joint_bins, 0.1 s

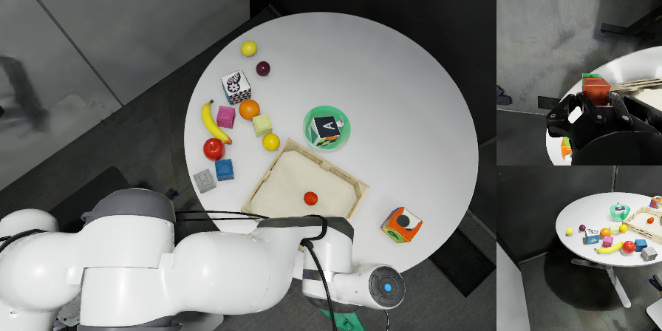R joints -33 40 -7 -100 7 138 -52, 504 -423 92, -1 2 -100, -15 99 2, 45. Camera 340 -255 1063, 18 24 -95, 78 -63 -1

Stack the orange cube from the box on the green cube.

128 127 128 126 128 129 128 13
